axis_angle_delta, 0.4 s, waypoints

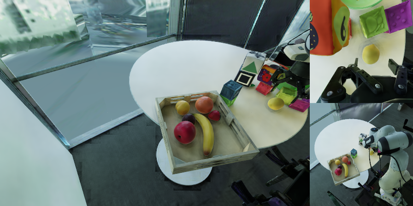R 414 -239 75, 0 1 -100, -100 0 0, 77. Camera 315 453 503, 59 -37 -72, -53 -85 0

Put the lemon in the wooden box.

position: 0.0 -0.1 -5.4; rotation: -0.06 0.03 -1.00 4.1; gripper: 7.8
